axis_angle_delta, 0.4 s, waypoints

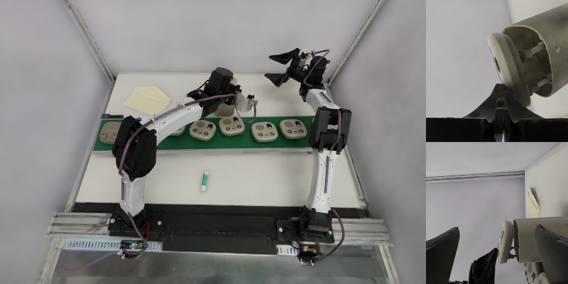R 637 -193 196, 61 79 -2, -4 0 -100, 88. L 503 -1 211, 76 -39 -52, -46 25 -85, 0. Camera -124 11 844, 50 3 -87, 5 -100 -1

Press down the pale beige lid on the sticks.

right position: 0.0 0.0 0.0
left position: 0.1 -0.1 6.5; rotation: -0.64 -0.76 -0.09 5.5
